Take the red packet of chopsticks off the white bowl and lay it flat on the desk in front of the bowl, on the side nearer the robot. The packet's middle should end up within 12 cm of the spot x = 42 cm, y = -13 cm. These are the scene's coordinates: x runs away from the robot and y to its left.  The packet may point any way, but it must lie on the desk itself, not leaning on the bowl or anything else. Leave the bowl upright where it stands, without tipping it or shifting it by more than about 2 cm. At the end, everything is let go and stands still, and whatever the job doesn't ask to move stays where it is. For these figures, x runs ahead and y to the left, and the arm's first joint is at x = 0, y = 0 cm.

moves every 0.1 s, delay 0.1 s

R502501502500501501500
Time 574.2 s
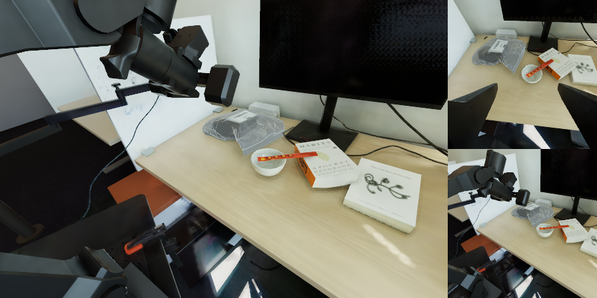C535 R491536349542563565584501445085

R506503507499503502500
R512505513499506505500
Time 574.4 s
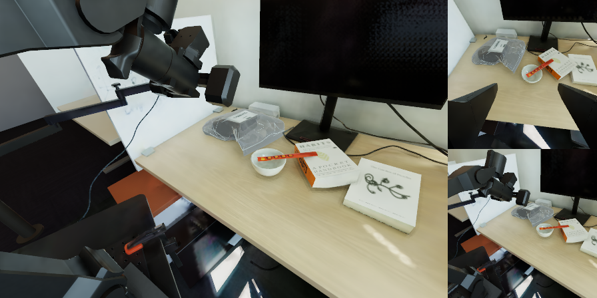C535 R492536350542564565583502445085

R518509519499509507500
R524513525498512508500
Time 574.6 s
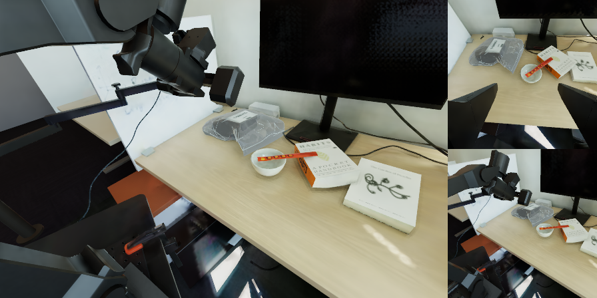C535 R494538353542566562580504441085

R528520529497515510500
R531526533498517510500
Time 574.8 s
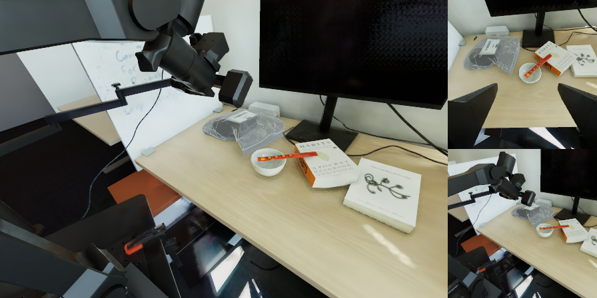C535 R500541358544570556574507433085

R533534535497518510500
R533541536497519510500
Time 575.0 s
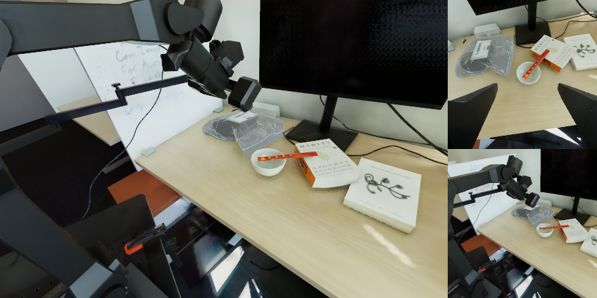C535 R506547364545574549565511424085

R532546535497521509500
R532552533497521507500
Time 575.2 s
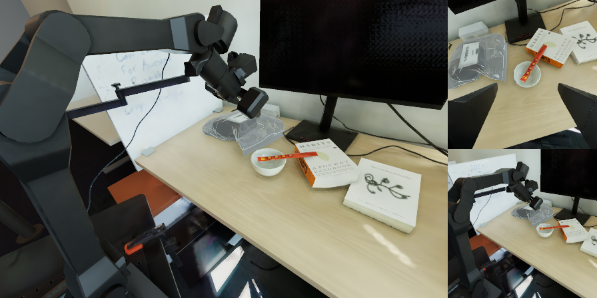C535 R513556371547579541553512416085

R529557530497520506500
R526559525497519505500
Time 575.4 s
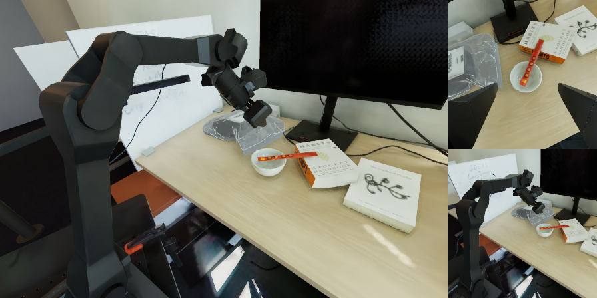C535 R519568378548582532539512409085

R521557521498519504500
R517554516498517503500
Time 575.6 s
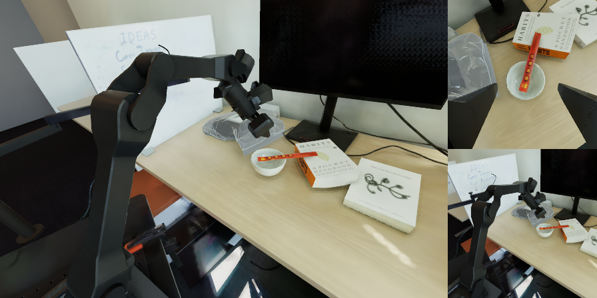C535 R524580382549584523527511404085

R513549512498514502500
R510541509498511501500
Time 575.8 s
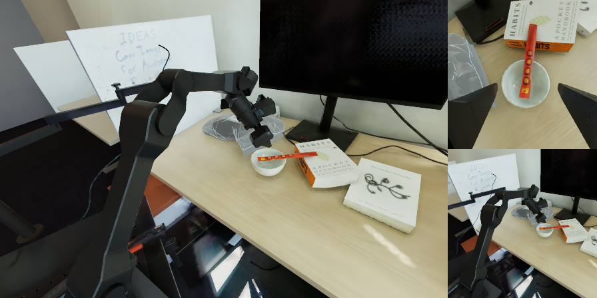C535 R526589384550585517517510402085

R507530506499508501500
R504518503499505500500
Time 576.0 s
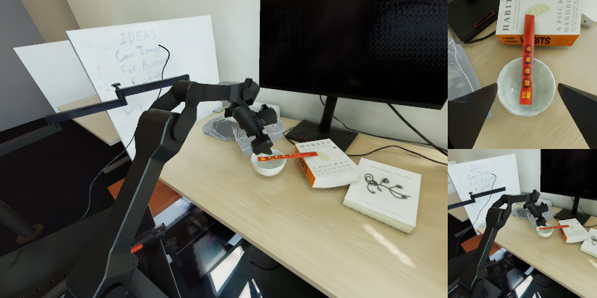C535 R528598386550586511509508401085

R502506502
hold
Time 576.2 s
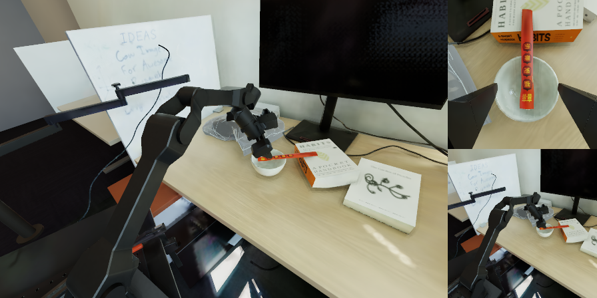C535 R529603386551586508505507400085

R499498502
R500498501
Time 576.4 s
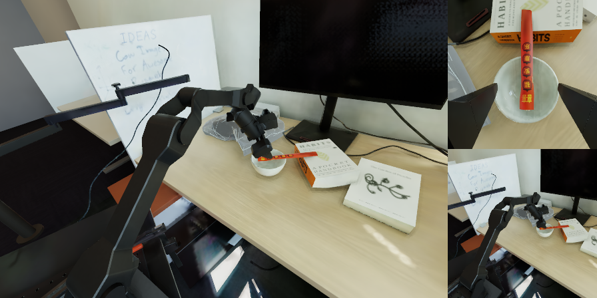C535 R530603386551586508505507400085

hold
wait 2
R502505501500500501460
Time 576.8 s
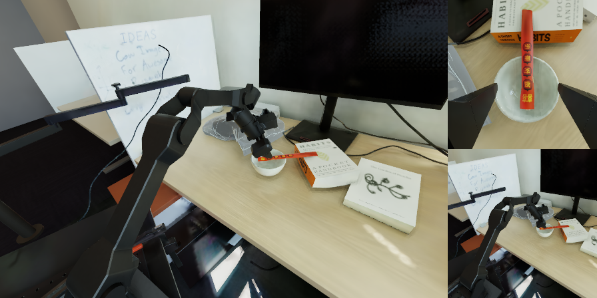C535 R529602386551586508505507400085

R504510501500501501460
R503510501499500501470
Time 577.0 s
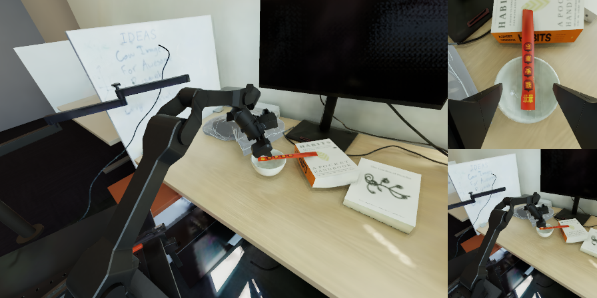C535 R530603387551586508505507400060

R503511500499500501491
R504512501499500500508
